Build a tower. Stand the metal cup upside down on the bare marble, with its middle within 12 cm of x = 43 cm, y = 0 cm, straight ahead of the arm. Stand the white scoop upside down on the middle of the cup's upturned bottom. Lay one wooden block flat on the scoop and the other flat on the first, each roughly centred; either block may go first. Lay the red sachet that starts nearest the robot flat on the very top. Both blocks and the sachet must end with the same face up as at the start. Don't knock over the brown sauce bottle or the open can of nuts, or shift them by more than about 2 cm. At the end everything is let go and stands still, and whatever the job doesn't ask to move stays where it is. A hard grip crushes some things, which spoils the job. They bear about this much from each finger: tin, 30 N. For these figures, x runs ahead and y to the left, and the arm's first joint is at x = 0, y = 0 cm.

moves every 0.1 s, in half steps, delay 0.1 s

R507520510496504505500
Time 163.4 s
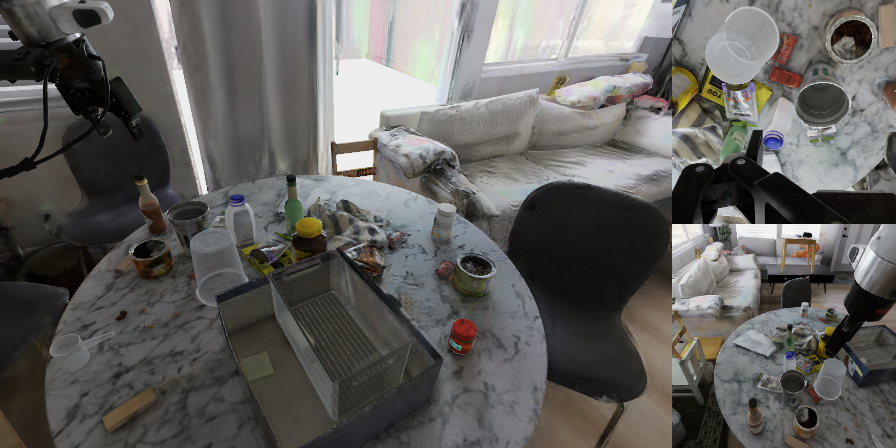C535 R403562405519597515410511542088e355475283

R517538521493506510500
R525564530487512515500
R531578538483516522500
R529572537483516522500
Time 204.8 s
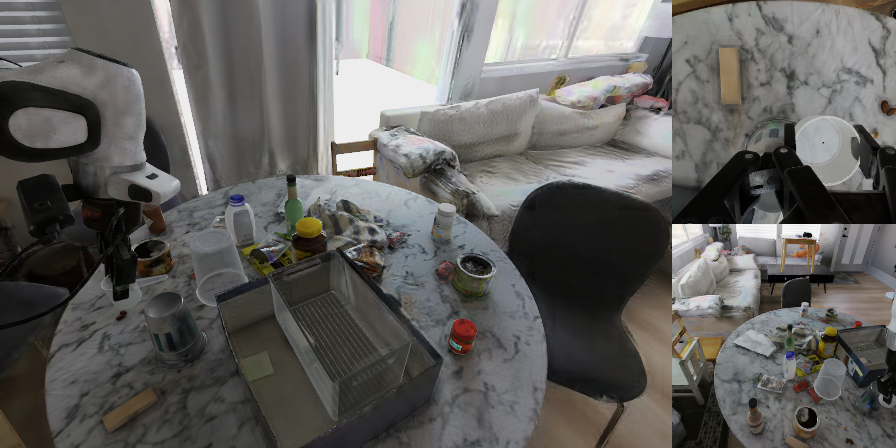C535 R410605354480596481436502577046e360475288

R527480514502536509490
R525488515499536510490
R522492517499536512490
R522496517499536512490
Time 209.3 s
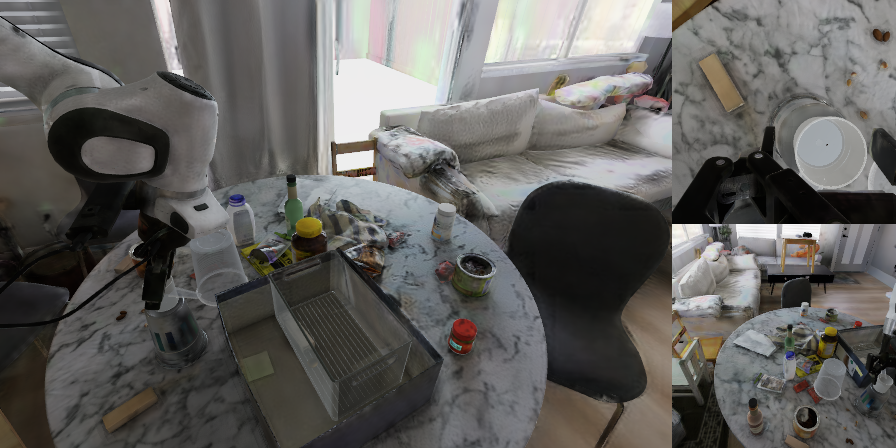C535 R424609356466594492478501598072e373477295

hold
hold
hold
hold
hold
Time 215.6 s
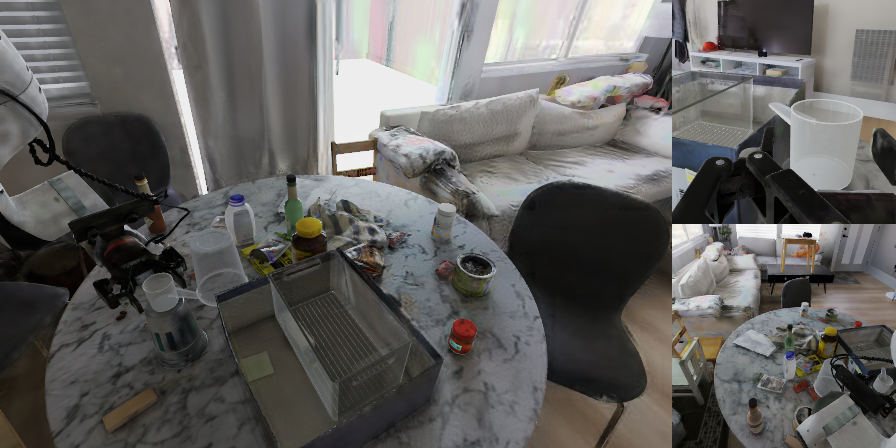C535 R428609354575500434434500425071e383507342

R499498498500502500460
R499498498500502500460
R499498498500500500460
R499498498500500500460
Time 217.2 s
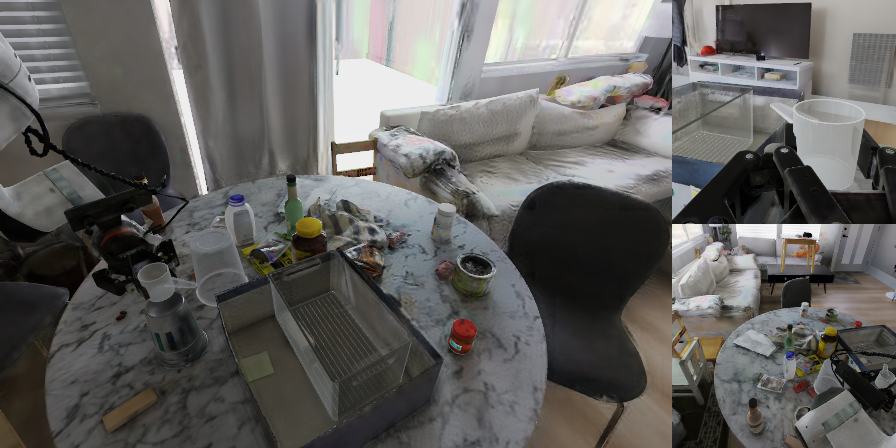C535 R428603355574499433433501426045e381504340

R501484490569498440490
R501494488589498419490
R501498490606498405490
R500500492614496397490
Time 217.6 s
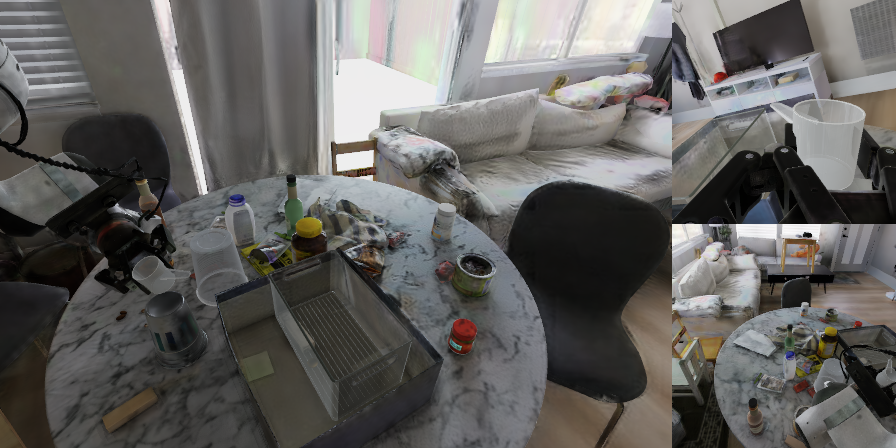C535 R428600355574499432439543433045e380501338

R500500494619496394490
R501500496622496393490
R501500496621496397490
R503500497590496424490
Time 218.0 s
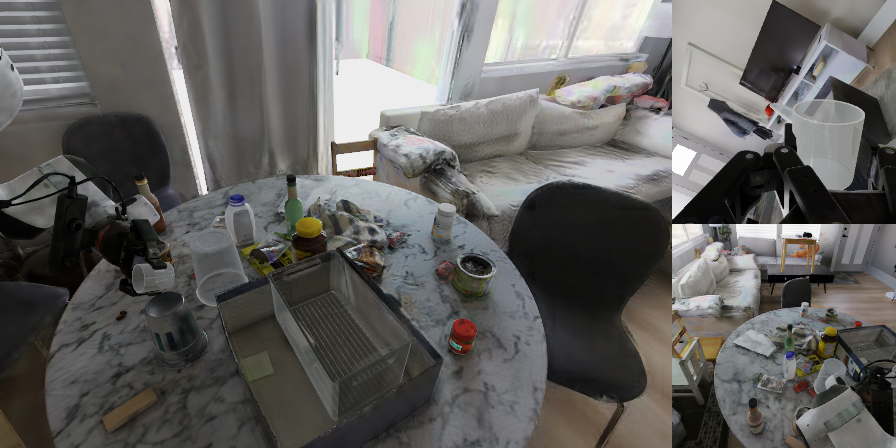C535 R428600354573498432478594473045e377501339

R504500495591496422490
R504500495599496414490
R502500494613496403490
R502500494619494396490
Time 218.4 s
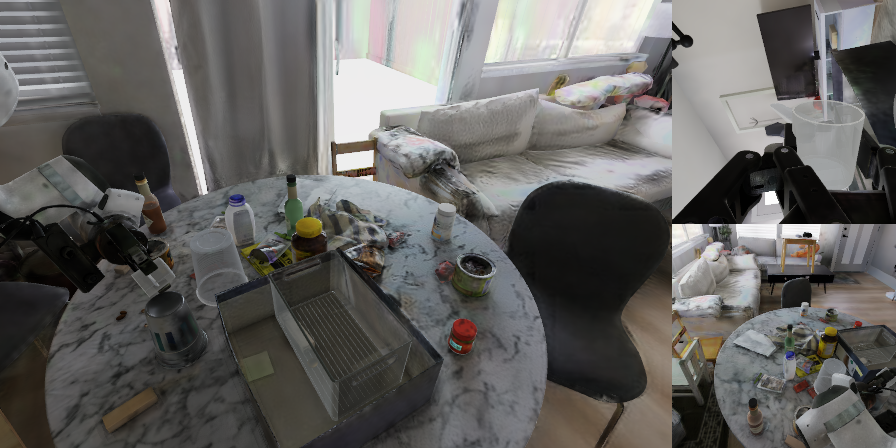C535 R428600354573498432520596519045e374501339

R501500496618494398490
R501500496590494424490
R502500494585496428490
R504500495588496425490
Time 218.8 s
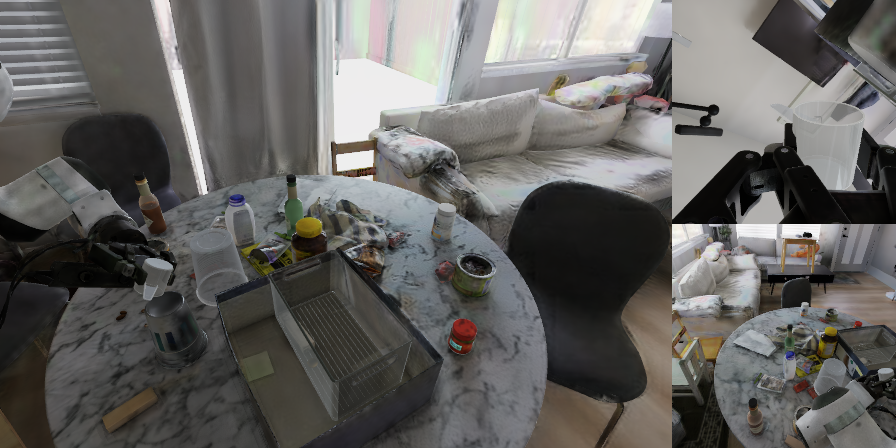C535 R428600354574498432557555561045e372501340

R504500495579496433490
R504502495567496446490
R501512496543496466490
R501522496526496482490
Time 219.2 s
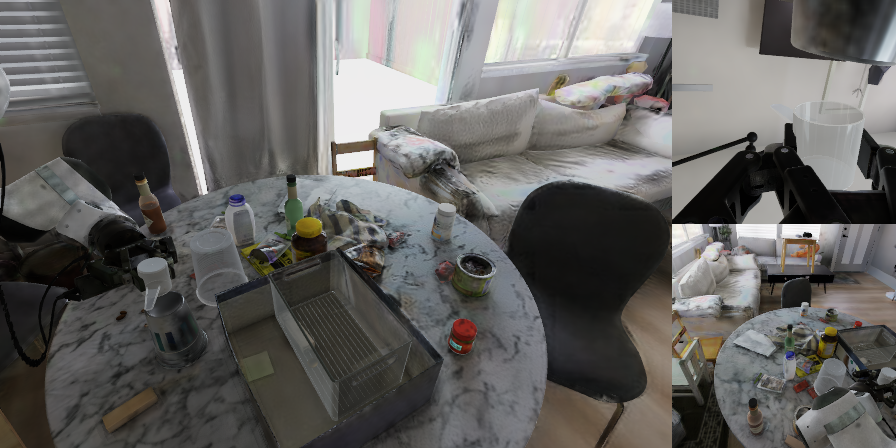C535 R428600354574498432568510573045e370501340

R501528496514498494490e473504509
R504530495507498498490e470508512
R503530497
R502530499
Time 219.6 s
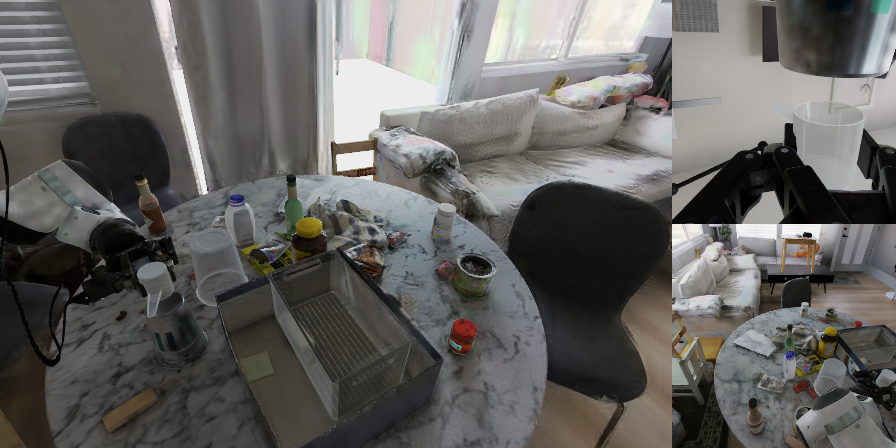C535 R428602354573500432568501573045e368501341

R502530499
R504530499
R504524501e476510512
R505518504e475508507
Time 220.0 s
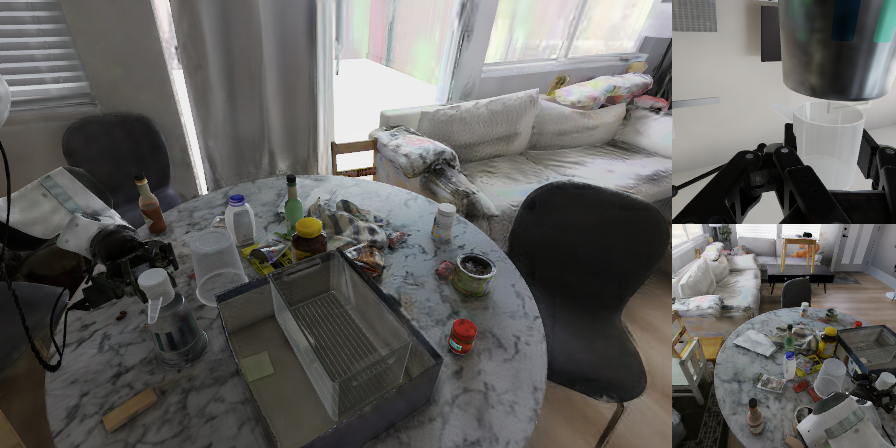C535 R428605353574499432568502574045e367503342

R503512505
R502508507
R502508507
R505508505
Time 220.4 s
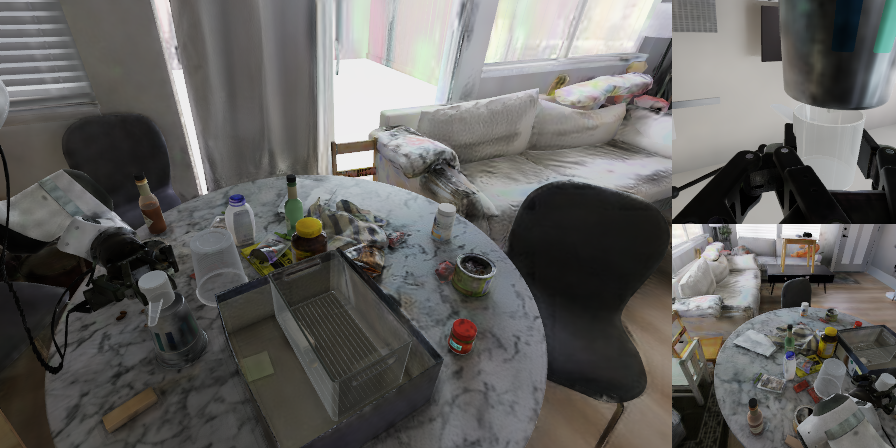C535 R428606353574499433567501574045e365504343

R505506504
R503504503
hold
hold
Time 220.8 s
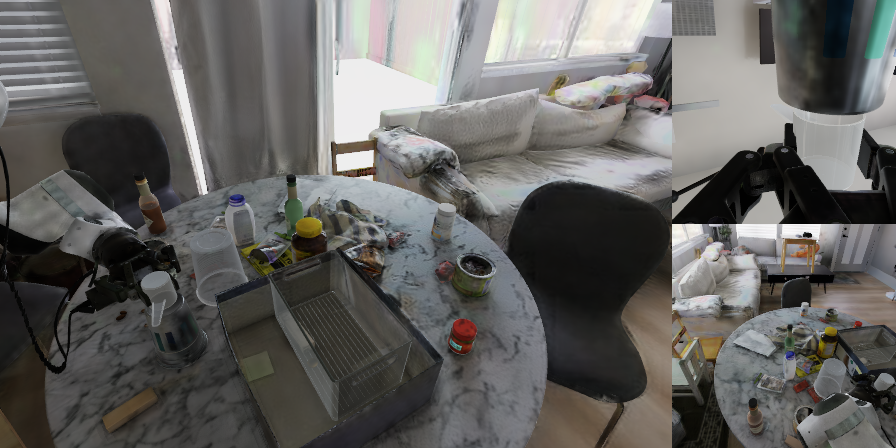C535 R428607354574500433567500574045e364504343

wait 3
R499506502
R498514501
R498514499
R498514499
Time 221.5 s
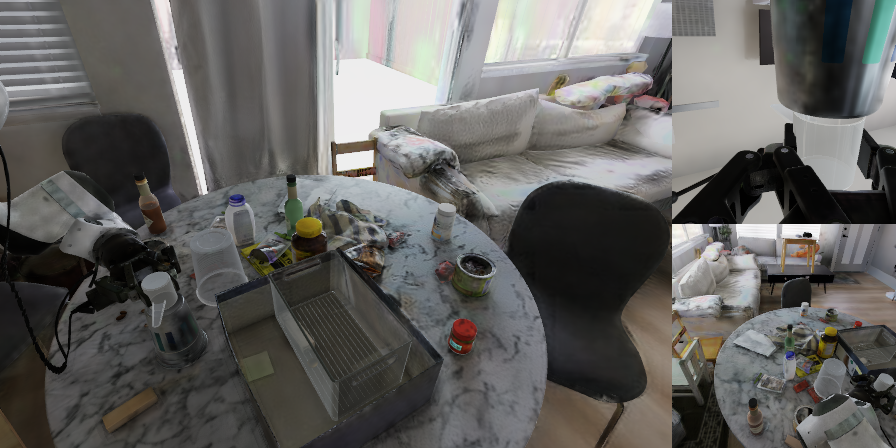C535 R428608354574500433567500574045e364504344

R500508500e481508507
R499504502e482504503
R499502502500500500531
R498502501500500500531
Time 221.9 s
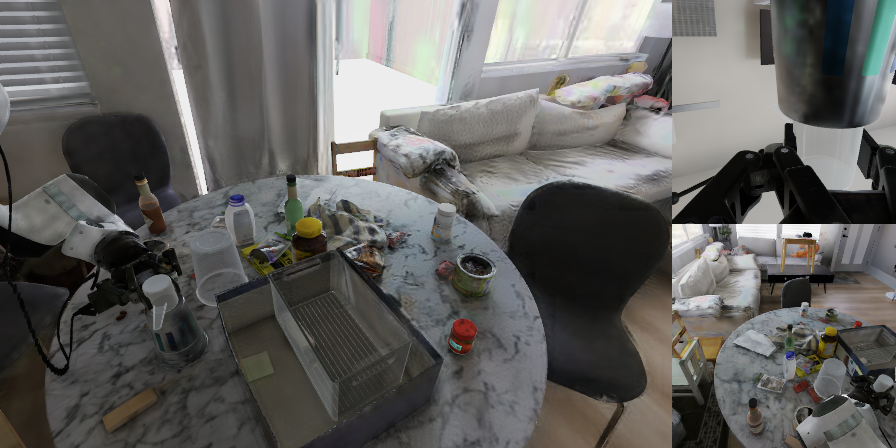C535 R428609354574500433567500574045e362505345

R500502500499500502531
R502502501500500500524
R502500501500500500516
R500498500500500500507
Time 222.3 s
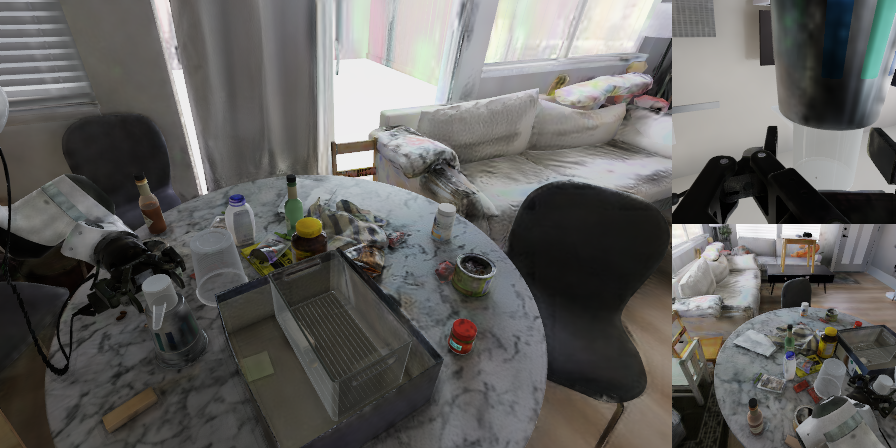C535 R428609354574500433567500574073e362505345

hold
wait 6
R489488509503498511500
R475476522507496525500
R457474542512494537500
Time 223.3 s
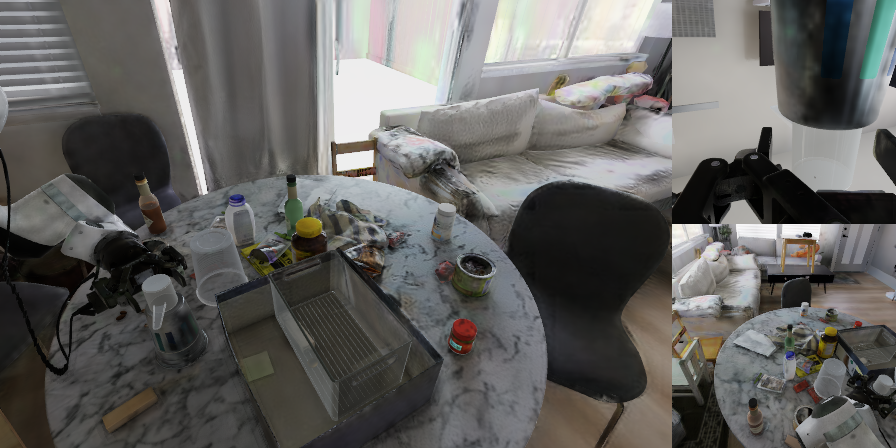C535 R428609355574501433567501574076e361505344

R441470554519492545500
R431476561520492545512
R426486562519492543512e488444440
R435494554515492535510e487460457
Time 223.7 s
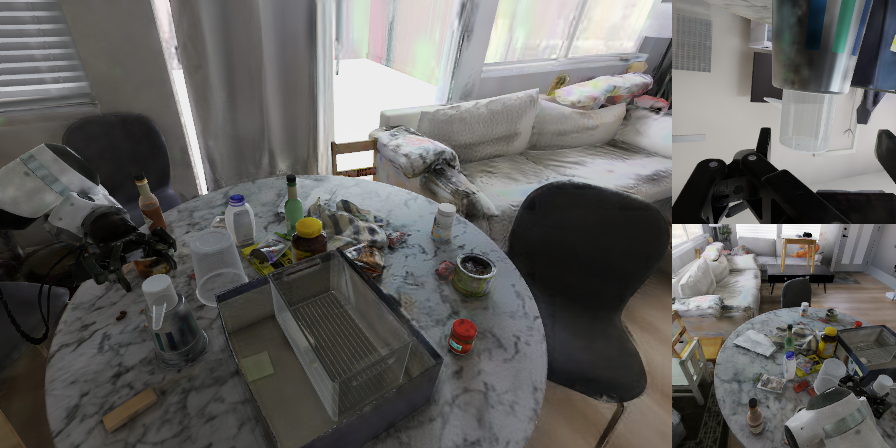C535 R420607364574521436564509576082e360498338

R438504557514492531500
R439512560513494529500
R440516564513494527500
R437516567513494527500
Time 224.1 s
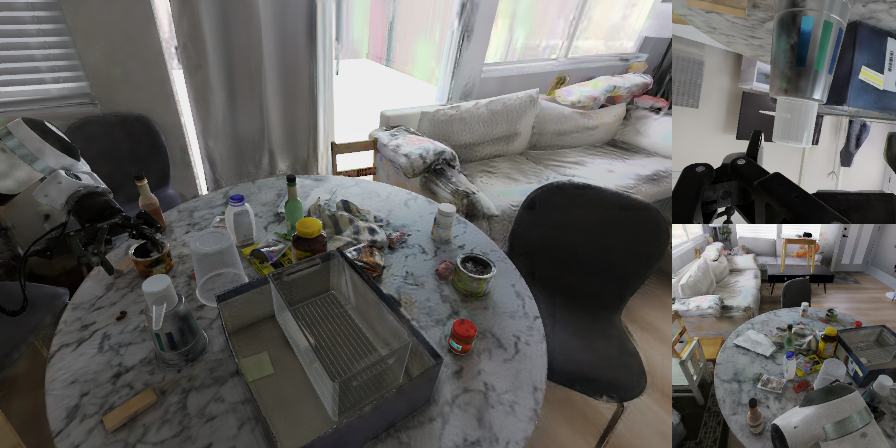C535 R410608373571538441559513580088e358494333

R436518571513494527500
R436518571513494527500
R436520571513494529500
R436524571515494529500
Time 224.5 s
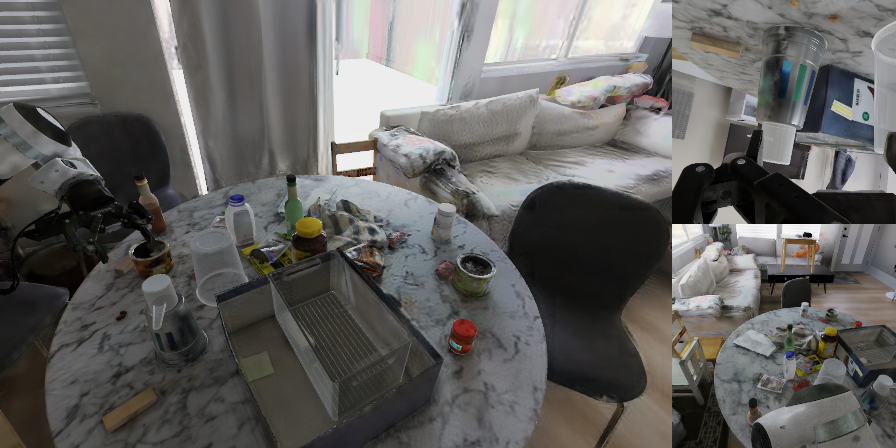C535 R400611384567552447554515583088e358494333

R439526568513494527500
R442528567513494527500
R442534567515494529500
R453532555511496526500
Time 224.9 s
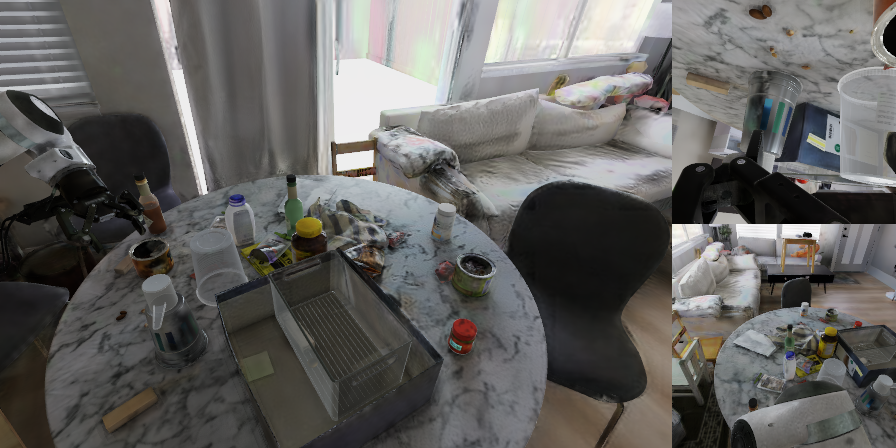C535 R391614395561565455548516586088e357494333

R455536556513496527500
R453540557515494529500
R453544557516494532500
R451544555515492533500
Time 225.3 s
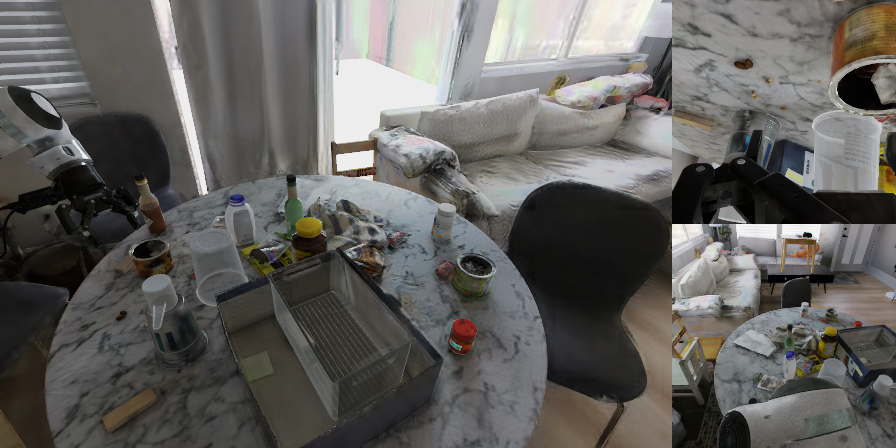C535 R383619404552577463542515589088e358494334

R458544546515492533500
R463544542515492533500
R468544531516492532500
R474546520514492531500
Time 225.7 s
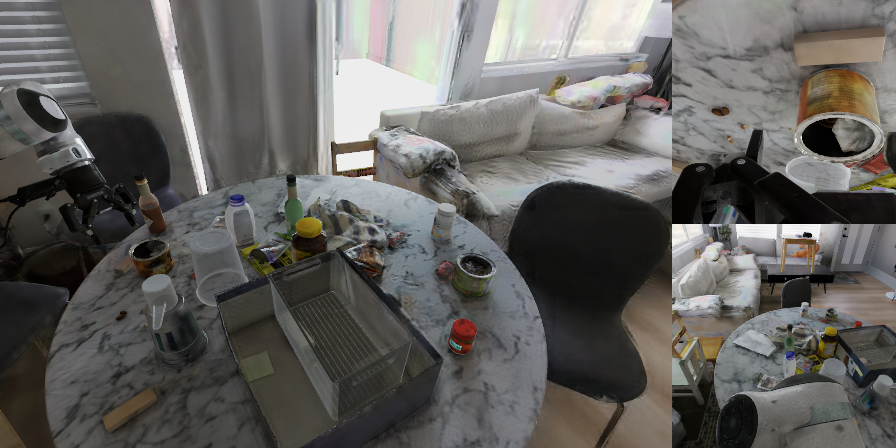C535 R376624413540588473535512593088e360495334

R477546508514492531500
R479546500514492531500
R483544495515492529500
R486542490513492529500
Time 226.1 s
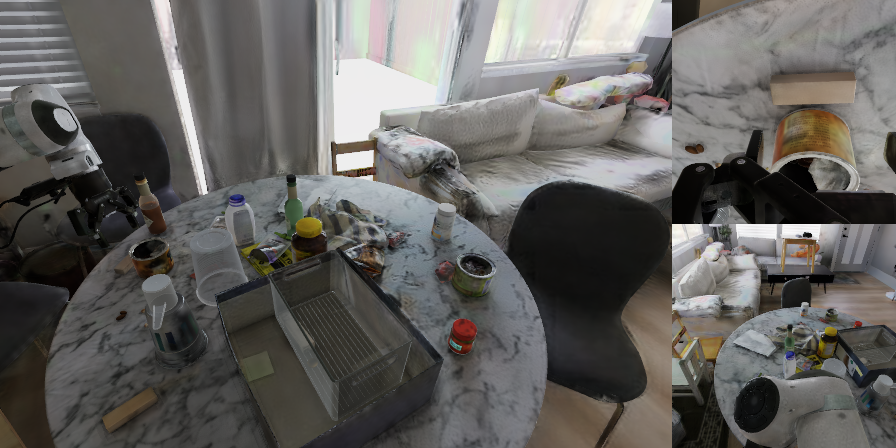C535 R373630418527595483529509595088e363495334

R488542484513492529500
R488540482513492529500
R491538479511492526500
R492534477510494524500
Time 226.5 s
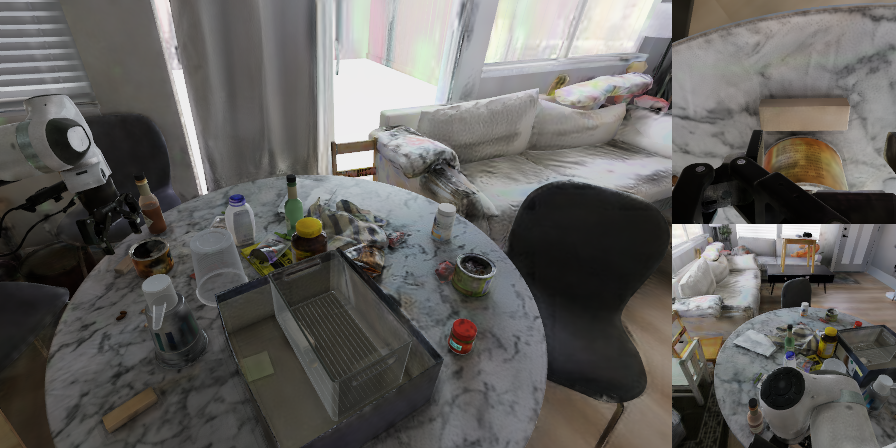C535 R372636419515599492523504597088e367495334

R492530477509494521500
R490522478504496514500
R490522478503498511500
R489522480503498511500
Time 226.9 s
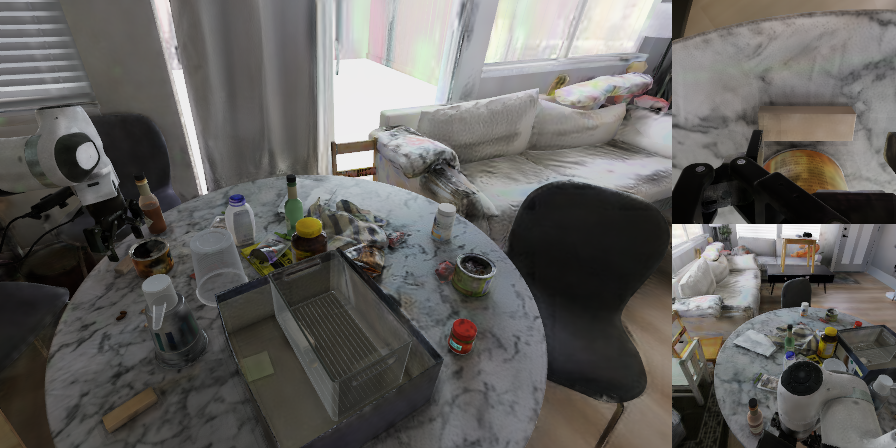C535 R373639418507600498519501598088e370495334

R486524482503498513500
R491526481503498513500
R493520481501500511500
R493514481500500508500
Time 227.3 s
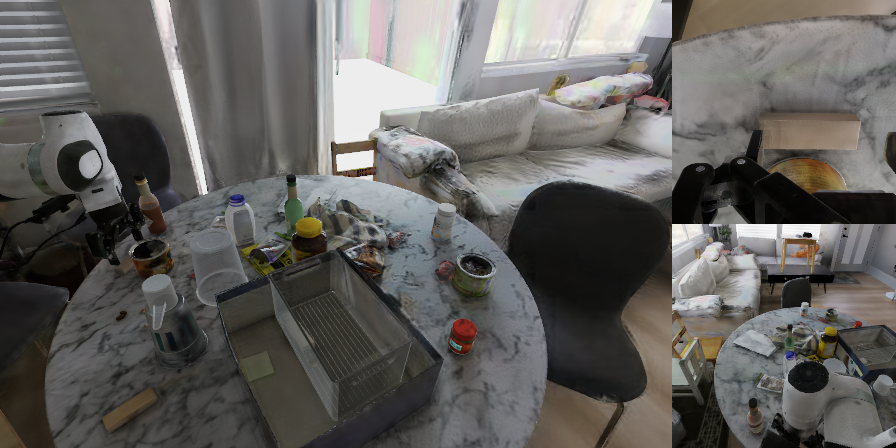C535 R373642418503600500518499598088e372495334

R490510483
R488506484
R486506484
R488506482
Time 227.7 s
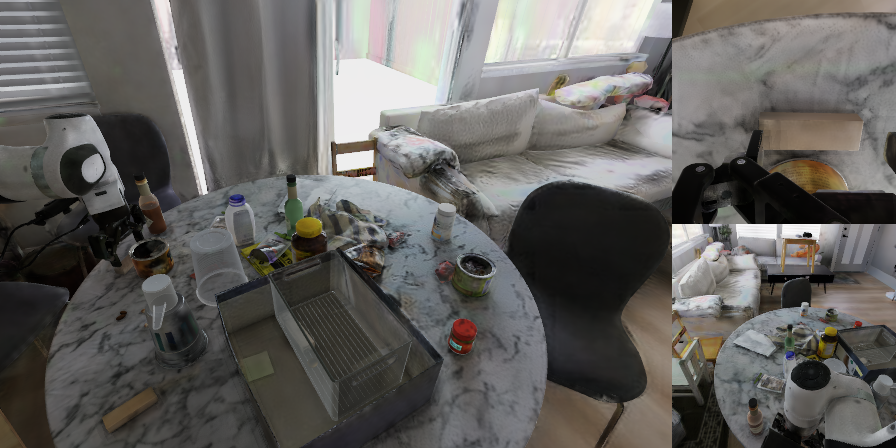C535 R373643418501600501517499599088e373496334

R492506485
R497504489
R500502494
hold
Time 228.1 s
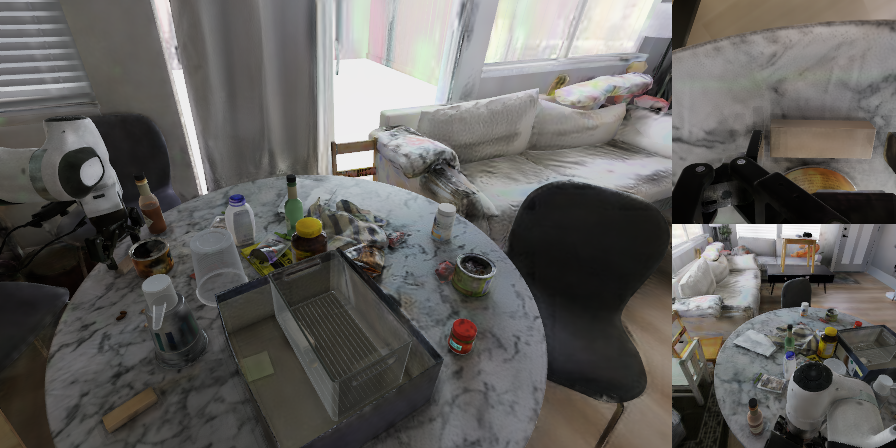C535 R372643416499600500517500598088e374496334

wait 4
R502502501
R502506501
R504510501
R506514502
R506518502
R508518502
R508518502
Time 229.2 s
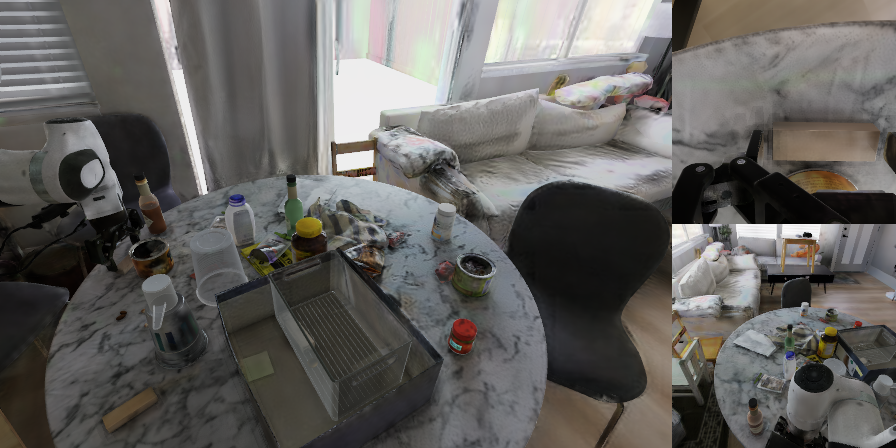C535 R371644416499600500518500598088e374496334

R510516503
R510514503
R511512505
R511510505
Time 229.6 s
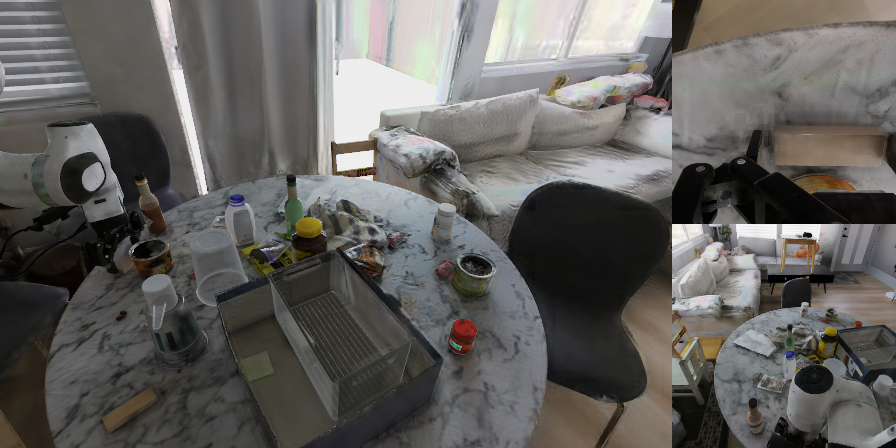C535 R371646415498600500518501598088e375497335

R511508505
R511508505499498496460
R511508505499498496460
R509506505499498496460
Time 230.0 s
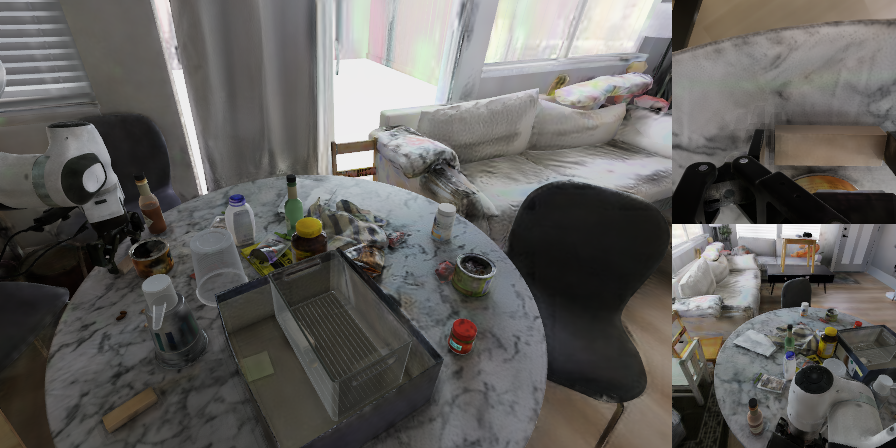C535 R372646415498600500518501598081e375497335

R504506507501498498460
R503506505501500498460
R501506504501500498460
R501506504501500498460
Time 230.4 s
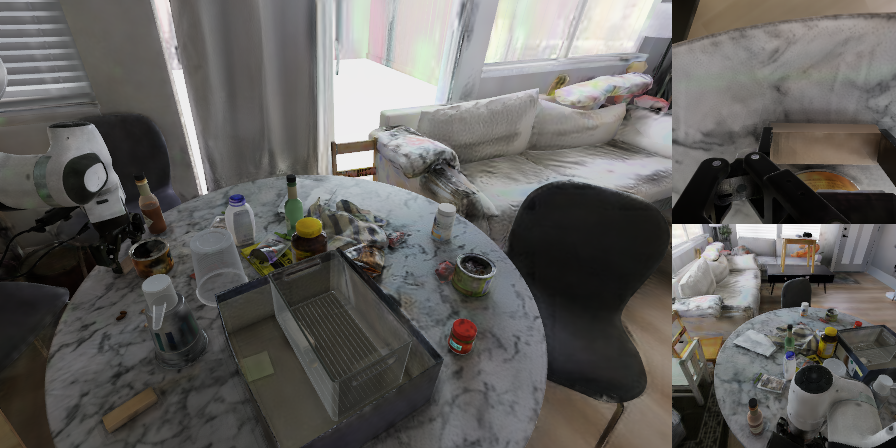C535 R372646416499600500517500599075e375497335

R499506502
R499506502
R500506500
R500506500
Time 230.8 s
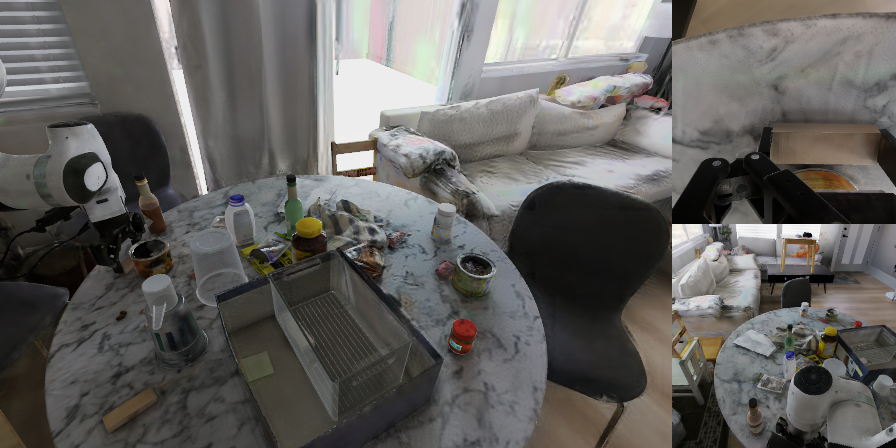C535 R373646416500600500517500599075e374497335

R498484499
R499464498
R496428491
R497394482
R506360456498500501490
R514340427497496503490
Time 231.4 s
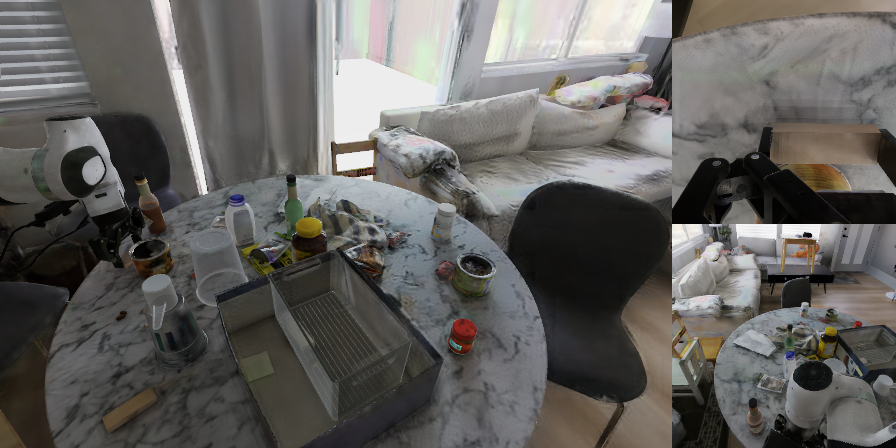C535 R373641418501600501517499598075e373495333

R514372423495496503490
R533384399496488501490
R545396384496480501490
R555408380495476503490
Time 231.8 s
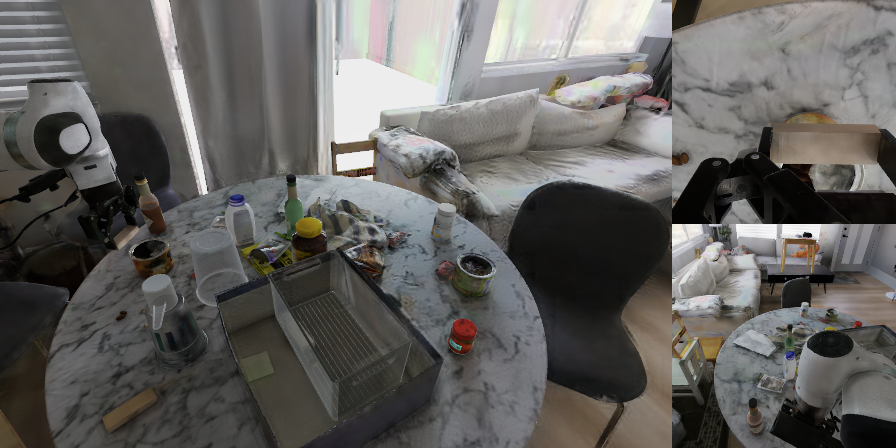C535 R377624412501600501515499599075e371486320

R558414381496476501490
R554422389496476501490
R534440410498482501490
R533446412498480501490
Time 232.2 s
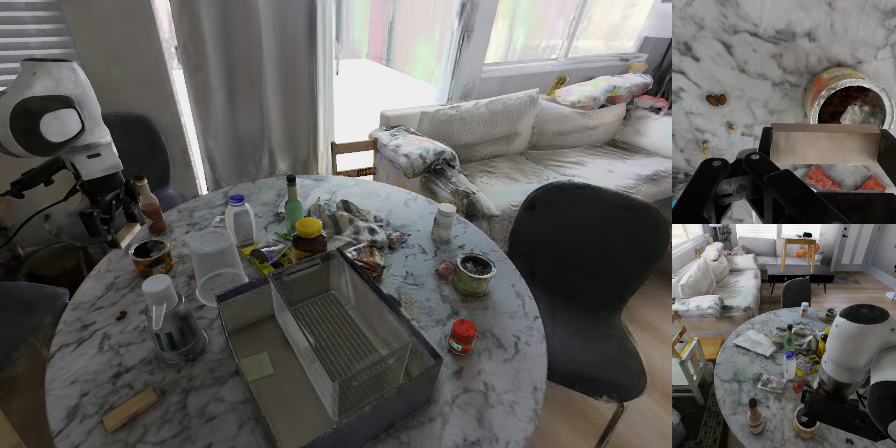C535 R387615401501600500505500600075e368480308

R538448411498478501490
R548446405497476503490
R535454421497482503490
R537452419499480504490
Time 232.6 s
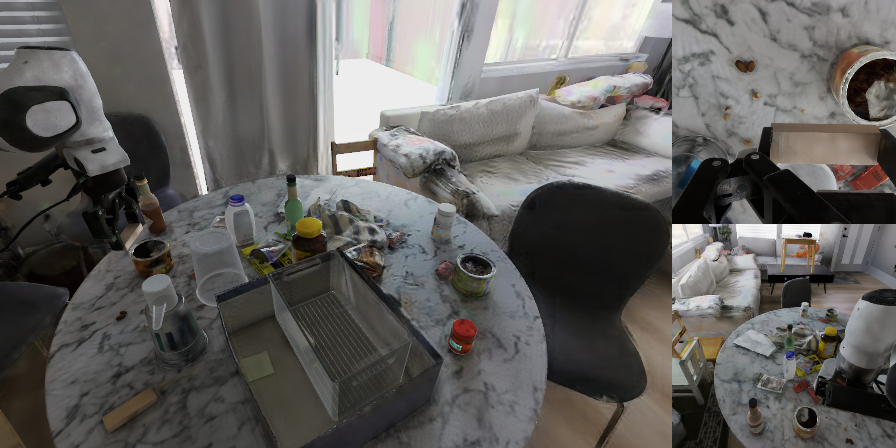C535 R395610393501600499495501600075e365477300

R538454417499476504490
R535458419499476504490
R542456412499474504490
R543456408499472504490
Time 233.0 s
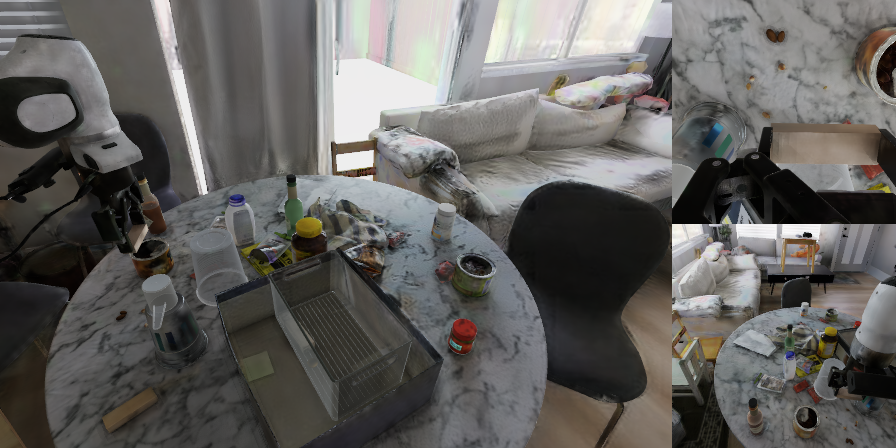C535 R403605386501600499485501599075e364476293

R526464424499478504490
R525468426499478504490
R523470425499474504490
R528472425499472504490
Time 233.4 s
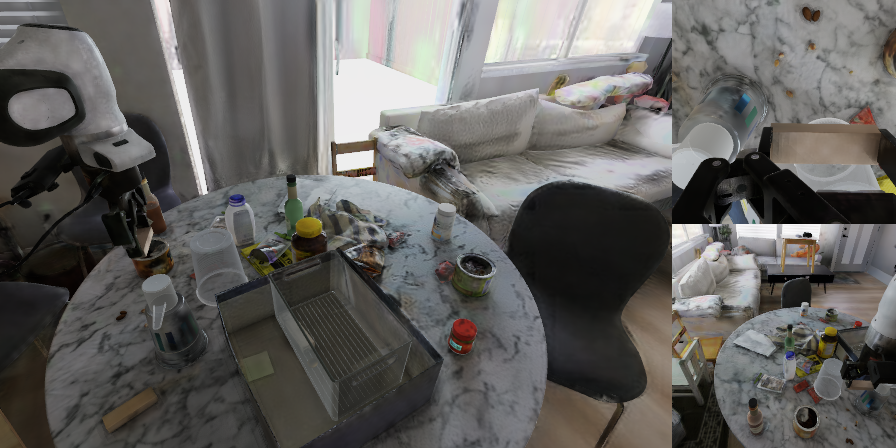C535 R410602378501600499474502597075e362475288

R530474423499472502490
R527476427499472502490
R524478430499474502490
R519482435499474502490
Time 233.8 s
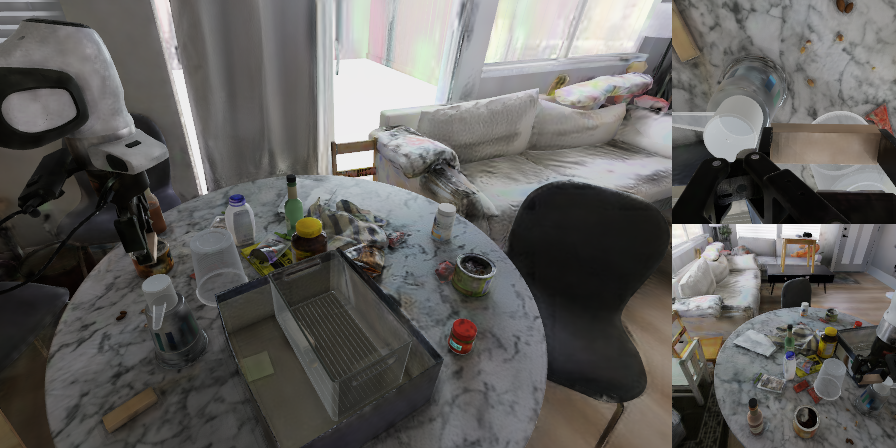C535 R417600371501600499463501593075e362475284

R515484438499476502490
R512486441499476502490
R512488443499476502490
R512490443500476500490
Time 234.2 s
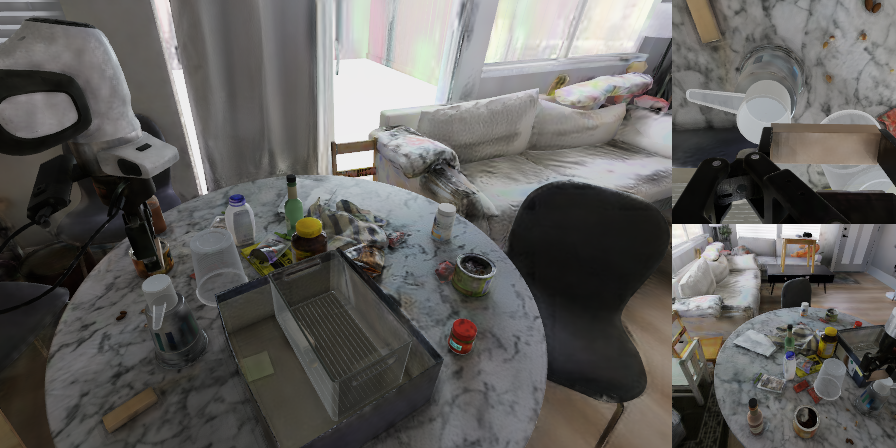C535 R421599366500600499453501588075e362475281

R511494445500476500490
R503492453500482500490
R501496459502484501490
R498498462502484501490
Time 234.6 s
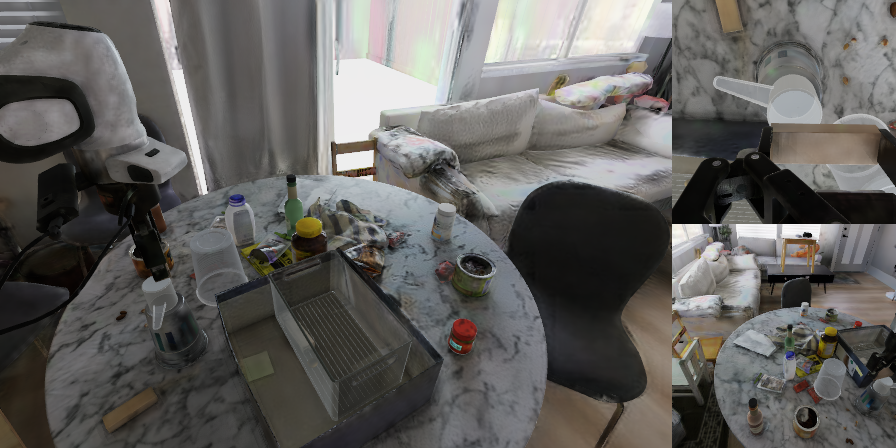C535 R425600362500600499446501584075e362475280

R500498465502484501490
R499496468502486501490
R497500474502488499490
R496504476502488499490
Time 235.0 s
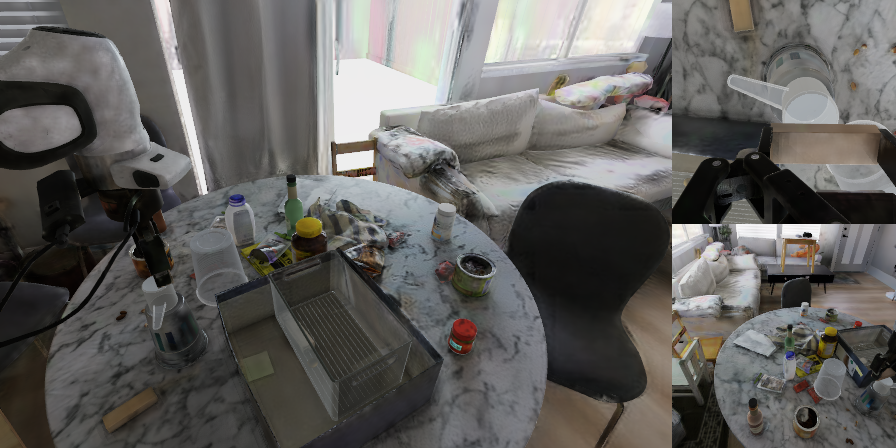C535 R426601359499600498442501581075e362475279

R496508476502486499490
R496510478502488499490
R495506480502490501490
R494502484502492501490
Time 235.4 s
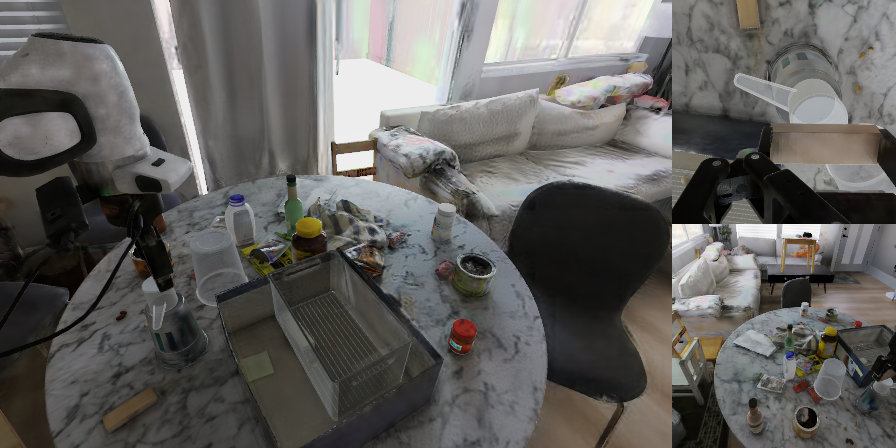C535 R427602358500600499438501579075e362475279

R494500486502494501490
R493498488502494501490
R491498487
R491498487
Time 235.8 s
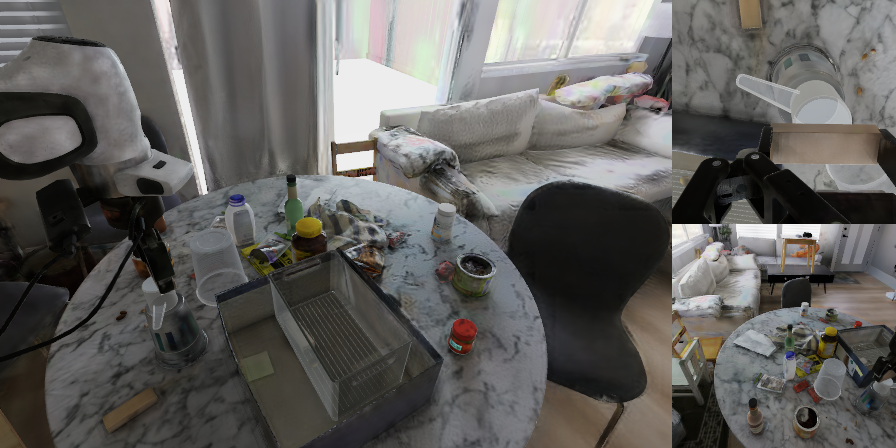C535 R427603358500600498437501578075e363475279

R493496488
R494494490
R494492492
R495494496
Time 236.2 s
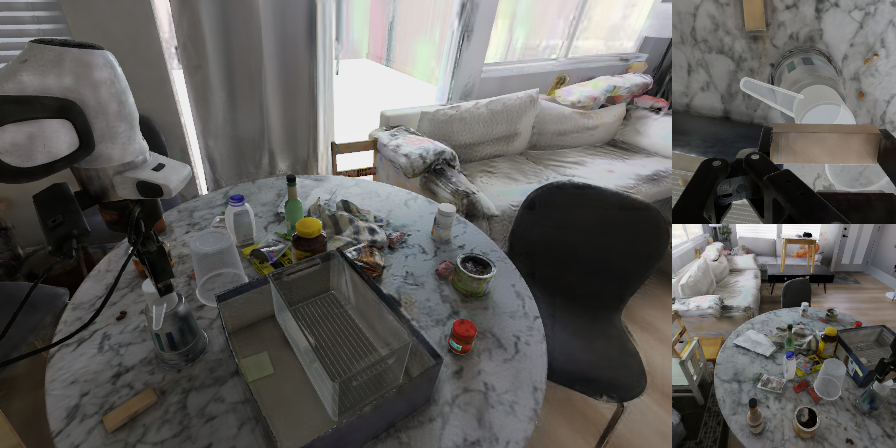C535 R426603356500600498436501577075e362475279

R494494500
R495498503
R497500503
R499502504
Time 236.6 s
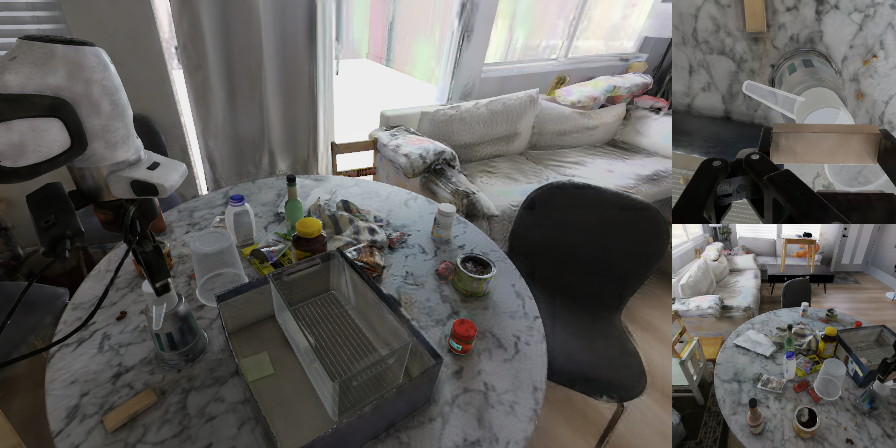C535 R426602356500600499435501576075e361475277

hold
hold
hold
hold
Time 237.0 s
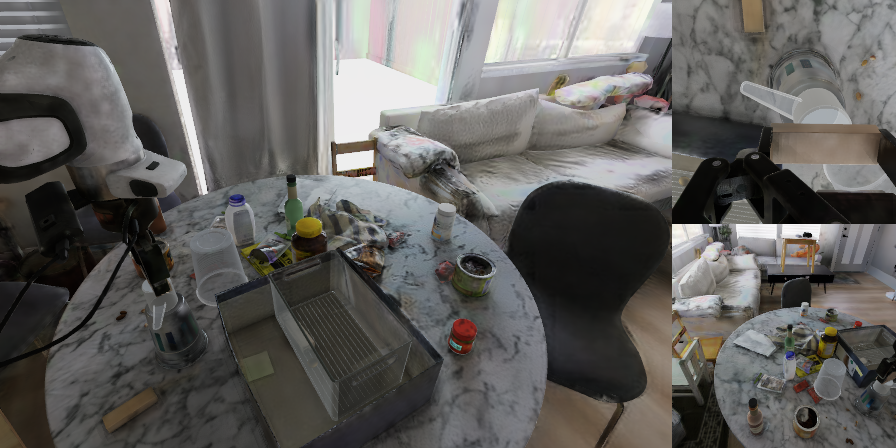C535 R426602356500600500436500577075e361475277

R499510502
R497516503
R495518503
R497516503
R497512503
R497510503
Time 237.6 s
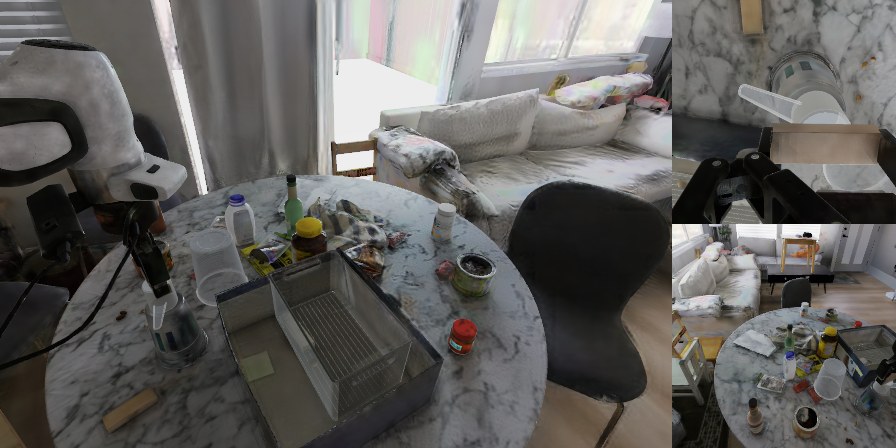C535 R425603356500600499436500576075e361475278

R498510501501500498514
R498510501500500500513
R498510501500500500513
R498508501498500499508
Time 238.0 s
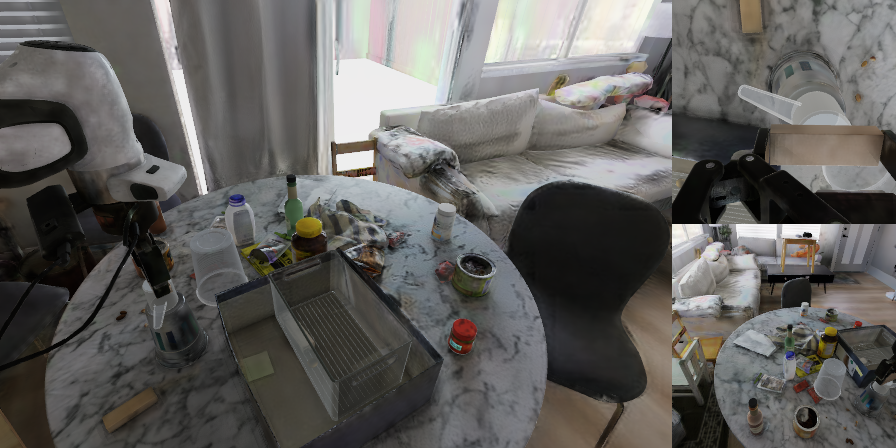C535 R425604356500600500435500576084e361475278

R499504502
R501500504
R501496502
R501496502
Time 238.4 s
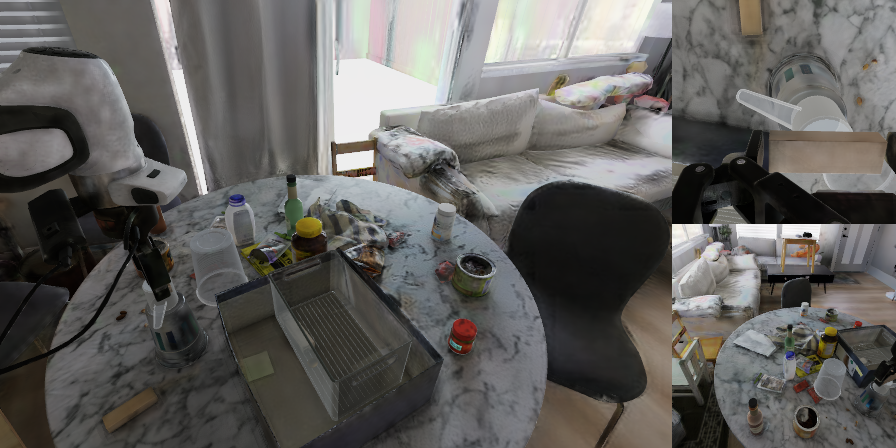C535 R425605356500600499435501576088e362475279

R501496502
R501496502
R501496502
R490482491
R479470479
R458474457
R440482433
